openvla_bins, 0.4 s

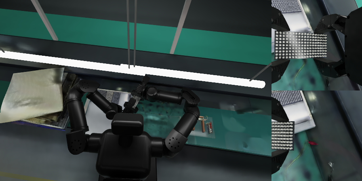R 12 55 1263, -14 28 95, 86 50 -2, 68. L -33 129 1245, 13 -17 98, 86 51 -2, 68. Camera 1260, 2 -51 -86

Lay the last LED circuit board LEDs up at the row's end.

128 128 128 128 128 128 223 128 128 129 128 128 128 133
